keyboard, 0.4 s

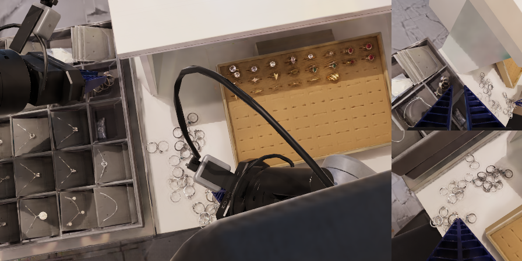R 35 831 90, -51 84 17, 42 7 91, 2. L -161 755 271, 60 71 36, 78 -41 -48, 20. Camera 875, 0 97 23, 100 0 0

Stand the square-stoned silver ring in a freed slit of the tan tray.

R> a5 r20 w11 i7 q4 j7 x2 L> d37 r8 s39 k1 e2 l3 x1
